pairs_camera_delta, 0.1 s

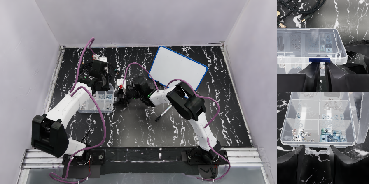R -131 42 1038, -97 14 22, -1 -86 52, 42. L -181 -33 959, -2 -16 99, 100 -1 2, 7. Camera 957, -1 -51 -86

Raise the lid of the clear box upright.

R: grip=-11 | L: position x=+1 y=-15 z=+0 rotation rx=-4.9 ry=+1.1 rz=+1.0 grip=-1
